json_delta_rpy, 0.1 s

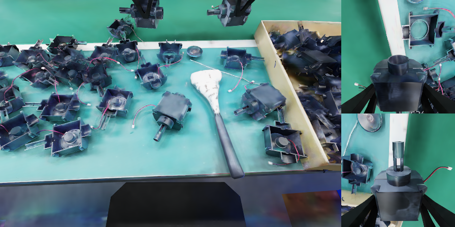R 680 -152 109, 0 0 -100, 99 14 0, 59. L 665 85 111, -1 1 -100, -99 14 1, 59. Base. Camera 219 27 316, 51 -1 -86, 0 -100 0

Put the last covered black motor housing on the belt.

{"right": {"grip": 0.18}, "left": {"grip": 0.18}, "base": {"forward": 4.6, "left": -2.3, "turn_left": 0.0}}
